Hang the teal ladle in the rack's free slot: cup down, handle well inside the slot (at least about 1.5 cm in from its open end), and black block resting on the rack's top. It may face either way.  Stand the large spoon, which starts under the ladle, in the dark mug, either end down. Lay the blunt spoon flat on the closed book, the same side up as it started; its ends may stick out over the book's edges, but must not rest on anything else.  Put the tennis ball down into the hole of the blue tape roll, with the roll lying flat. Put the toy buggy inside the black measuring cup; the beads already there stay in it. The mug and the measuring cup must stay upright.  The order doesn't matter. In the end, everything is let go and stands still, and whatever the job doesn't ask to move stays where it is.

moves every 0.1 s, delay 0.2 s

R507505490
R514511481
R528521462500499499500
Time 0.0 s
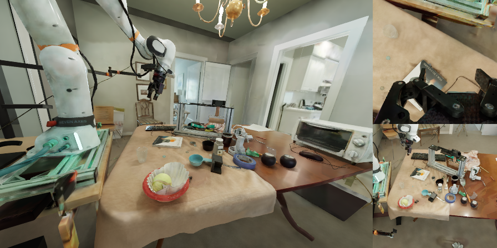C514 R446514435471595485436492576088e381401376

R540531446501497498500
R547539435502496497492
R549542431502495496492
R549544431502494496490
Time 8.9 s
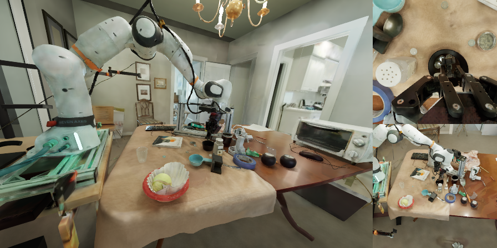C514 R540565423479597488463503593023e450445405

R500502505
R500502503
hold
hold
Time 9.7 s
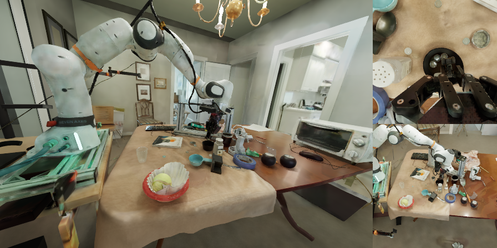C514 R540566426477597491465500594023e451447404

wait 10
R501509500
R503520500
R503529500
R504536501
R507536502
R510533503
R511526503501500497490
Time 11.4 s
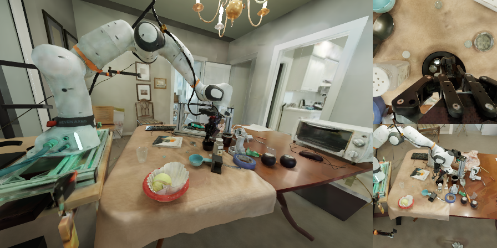C514 R538571425475596490464500593023e452450405

R512521503502500497490
R512514503502500497490
R512510503502500497490
R511508503502500497490
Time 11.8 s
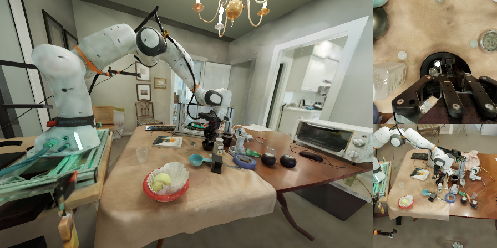C514 R538577425475596490464501593023e453453405

R511507503502500497490
R510508503502500497514
R508508502501500498513
R505494501501500499513
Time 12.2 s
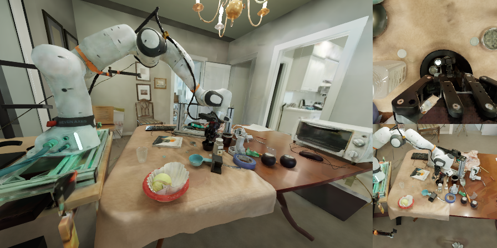C514 R539578425476597490464500593023e454454405

R503478501500500499506
R502457498
R499439495
R495429481500501502500
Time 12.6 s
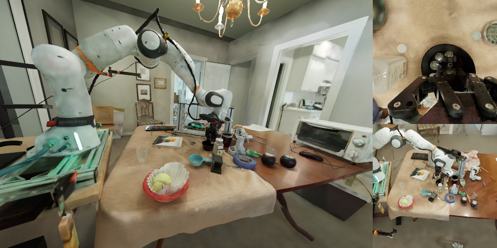C514 R541578426478597491465500594036e454454405

R492424468500503503500
R490434456500508504509
R488445450501512505509
R485460449502514505512
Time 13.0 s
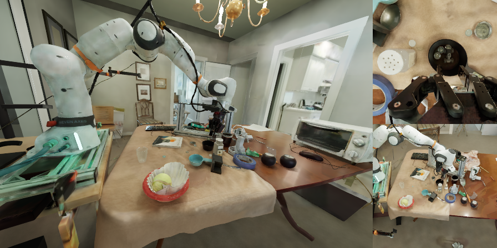C514 R545561424480598494467499594037e452447402

R484471451502515505505
R484481451502516506510
R484487451502516506506
R486495449502518507512
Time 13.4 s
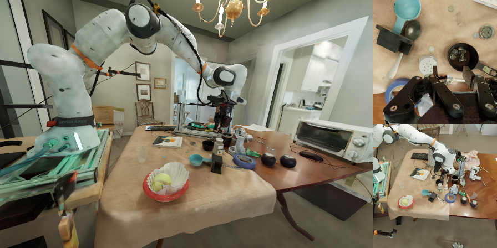C514 R547549409478598500479496598051e451441395

R487501447502519507508
R489510445503521508514
R491519443503522508508
R493526447502520508511
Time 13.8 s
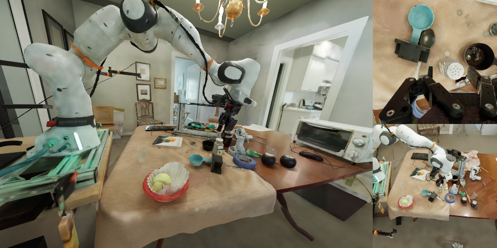C514 R547549393475597507496491600066e452441387

R496529452501518508505
R498525464500513507505
R499520474500508506500
R499510487499505505500
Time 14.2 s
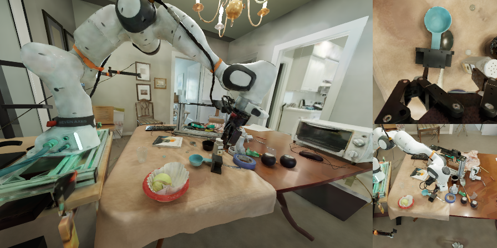C514 R546557376472595516515487598079e455445379

R498501496499503504500
R497495501498502503500
R496493503498501503500
R494493502498501503500
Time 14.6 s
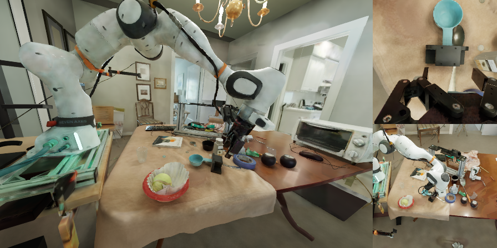C514 R547563370472594518519487597079e458451376

R493494502498501504500
R494495501498501503500
R496496499
R497498498
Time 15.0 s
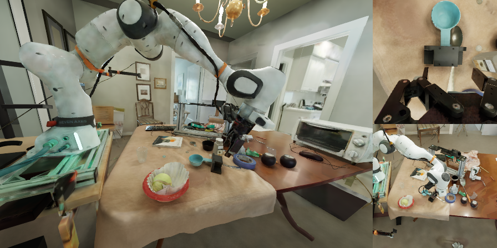C514 R547562371470594518520487597079e458451376

R498499498
R498499498
hold
hold
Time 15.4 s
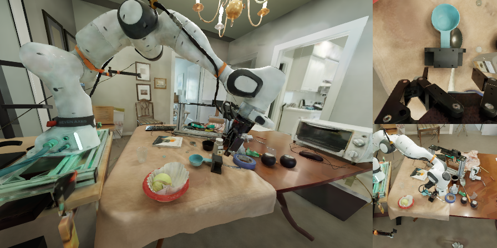C514 R547561371469594517521489597079e458451377

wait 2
R494511503
R489522506501499499500
R486532508
R486539509
R489536509
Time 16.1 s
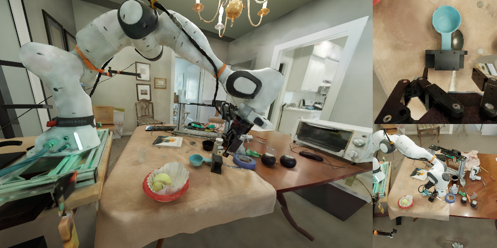C514 R545563371468593517521490597079e458451378

R493532509502499497500
R497525507502499497500
R500520506502499497500
R502516505502499496500
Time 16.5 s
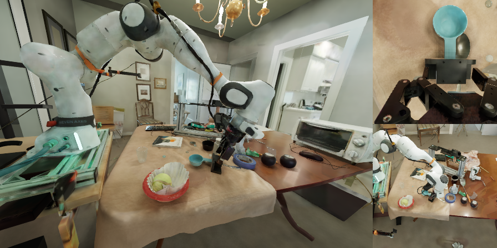C514 R540572373467593516521491597079e458452379

R503513505502499496500
R504511505503499496500
R504509505503499496500
R505508505503499496460
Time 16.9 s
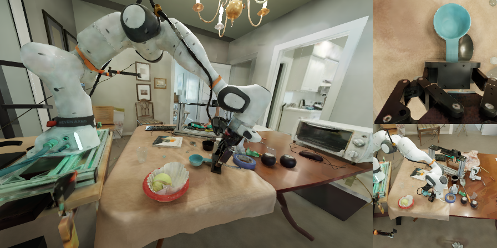C514 R539575373467593516521491597079e459452379

R505507505503499496460
R505507505502499496460
R505507505502499496460
R503506503502499497460
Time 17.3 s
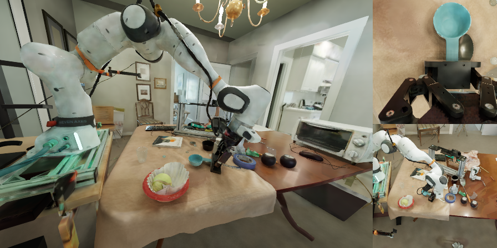C514 R539576373467593516521491597061e459452379

R503506502502500498460
R503506502501500498460
R502506502501500498460
R502506502
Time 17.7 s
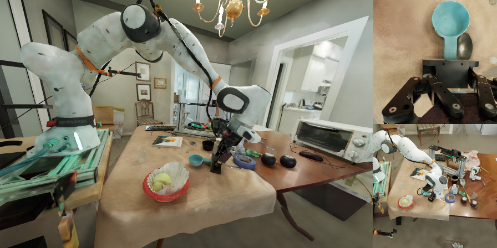C514 R539576374468593517520490597055e458452379

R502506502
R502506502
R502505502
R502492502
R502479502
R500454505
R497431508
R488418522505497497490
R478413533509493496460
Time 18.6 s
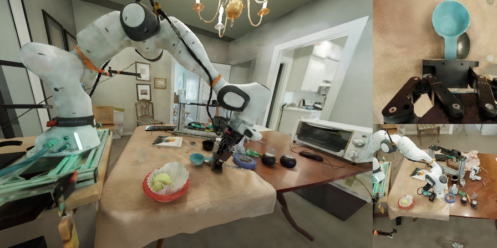C514 R541572374470594517520489597054e457449379

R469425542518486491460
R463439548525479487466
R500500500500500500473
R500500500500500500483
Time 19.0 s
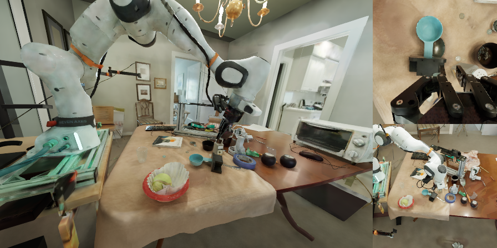C514 R540551384476594525510477597022e450436380

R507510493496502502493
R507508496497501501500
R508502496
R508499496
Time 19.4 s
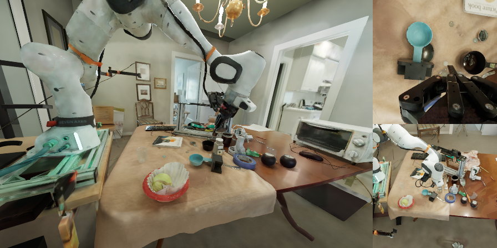C514 R538548387477593530506471595000e446431379

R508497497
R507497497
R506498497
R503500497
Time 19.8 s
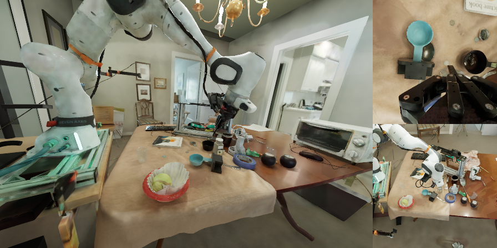C514 R538549387477593529507471596000e447432379

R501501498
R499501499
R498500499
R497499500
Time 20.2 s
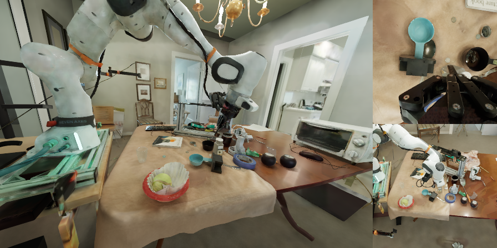C514 R540549387478594527507473596000e447433379

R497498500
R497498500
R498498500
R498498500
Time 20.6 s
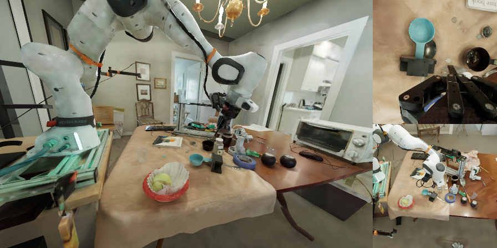C514 R540549386477594527507474596000e448433379

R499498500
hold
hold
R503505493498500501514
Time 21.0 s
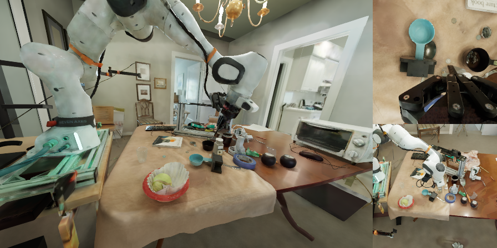C514 R540549386477593528507473596000e448433379

R508510486497501503513
R515520476493504505540
R522530467489506507537
R525535465488507508540
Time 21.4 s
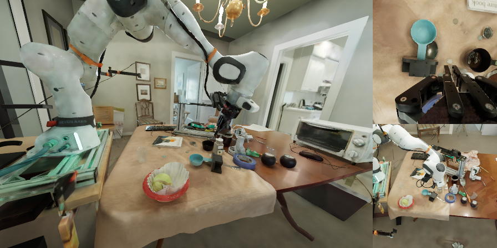C514 R540549384476593526508475597013e449435379

R525536467487506508540
R523532475490505506540
R521526481492503504539
R516517488495501502530
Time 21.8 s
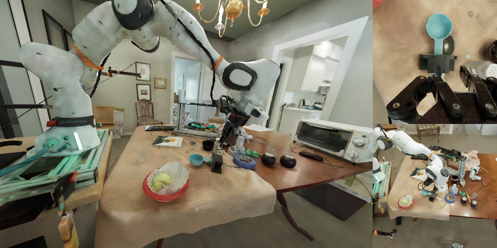C514 R544557375470593519516486598045e455445377

R512509493497500501521
R508504496498500500511
R506502498
R504501499
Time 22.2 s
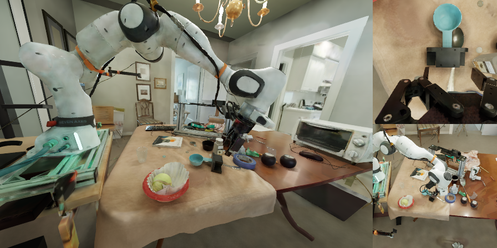C514 R548561371468593516518490598078e459453376

R503502499
R502503499
R501504500
R500503501
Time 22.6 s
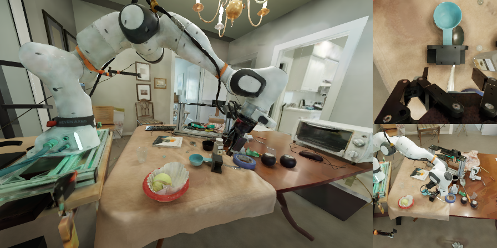C514 R549561371468593515518490598079e459454376

R500501502
hold
hold
hold
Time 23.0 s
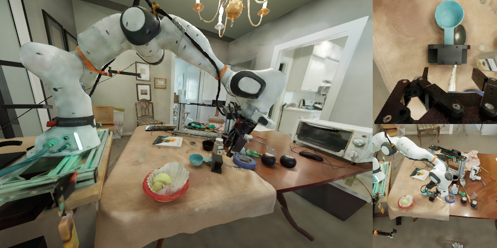C514 R549562371467594514518492598079e460455377

hold
hold
hold
hold
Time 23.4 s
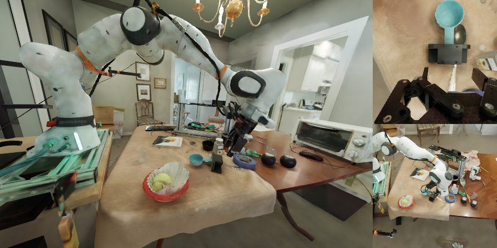C514 R549562371468594513518492598079e460455377

R494504504503501499500
R489508506505501498500
R484517508505501497500
R481523508504500497500
R481525509503499497500
R482525511502498497500
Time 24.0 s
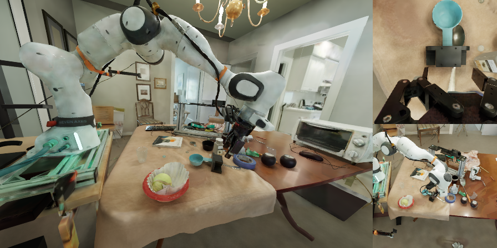C514 R547565372468593517520490597079e460455377

R486521511502498497500
R488517510502498497500
R491512508502498497500
R493510506502498497500
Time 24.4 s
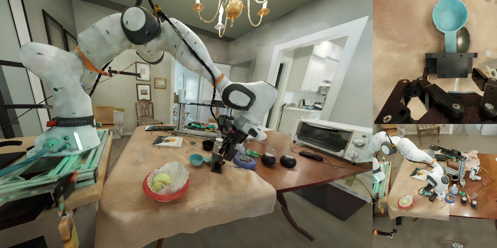C514 R543573373468593517521489597079e459454378

R495507505502498497500
R496506505502498497500
R498504505502498497500
R498503505501497497500
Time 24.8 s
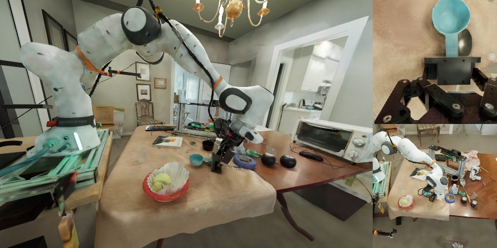C514 R541576374468593518521489597079e459454379

R499502504501497497460
R499502504501498497460
R499501504501498497460
R499501503501498497460
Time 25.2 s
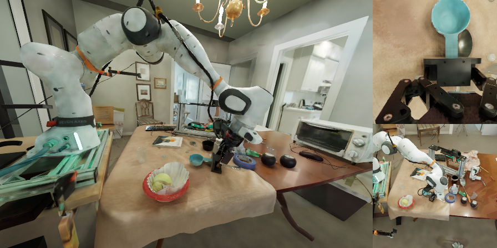C514 R541577375468593518521488597071e459454379

R498500503501498498460
R498500503501498498460
R498501502501499499460
R498501501501500499460
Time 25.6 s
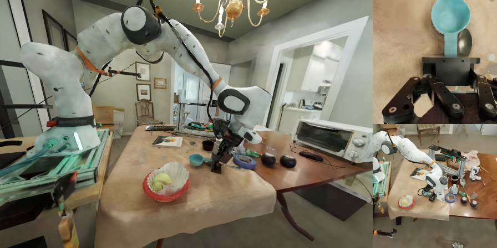C514 R541577375470594518519488597055e459453379

hold
hold
hold
hold
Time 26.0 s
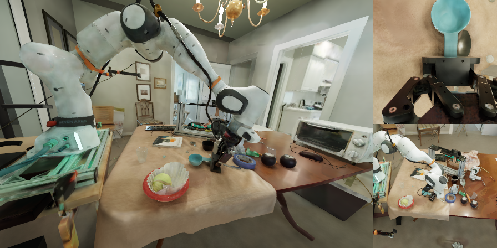C514 R541577376471594518518487597055e458452379

R500488499
R500474499
R499449502
R497426505
